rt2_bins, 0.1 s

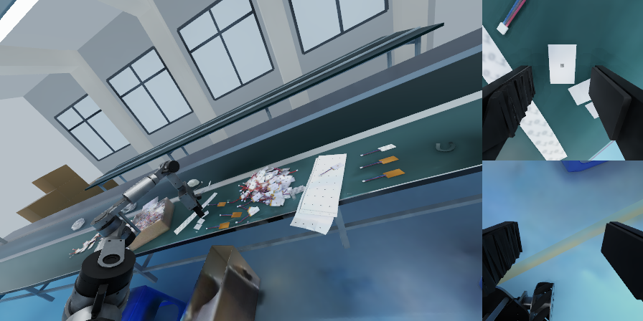R 493 -392 -382, 27 2 -96, 2 -100 -2, 72. L 639 757 33, 0 0 -100, -54 -84 0, 51. Base. Head 41 34. Camera 360 15 516, 63 65 -42, 49 -76 -43

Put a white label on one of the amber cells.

0 128 128 128 128 128 128 0 129 125 126 128 128 127 107 128 128 128 128 128
